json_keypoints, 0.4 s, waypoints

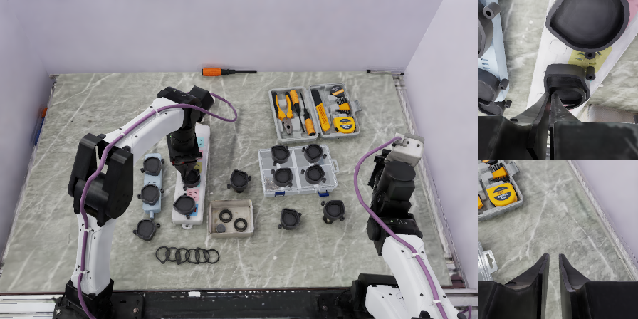R 304 -380 164, 88 -37 -29, -37 -93 7, 11. L 342 123 72, 6 13 -99, 21 -97 -11, 3. Camera -160 -4 976, 51 -2 -86, -1 -100 1
{"right": {"points": [198.5, -335.2, 198.3, 310.1, -365.7, 162.8, 298.8, -394.1, 164.8]}, "left": {"points": [334.7, 107.1, 190.9, 344.8, 111.7, 70.9, 339.9, 133.6, 73.5]}}

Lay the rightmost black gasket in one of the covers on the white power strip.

{"right": {"points": [198.5, -335.2, 198.3, 310.0, -366.0, 162.8, 298.9, -393.7, 164.8]}, "left": {"points": [335.0, 105.9, 183.7, 342.5, 113.0, 63.7, 338.1, 132.4, 66.3]}}
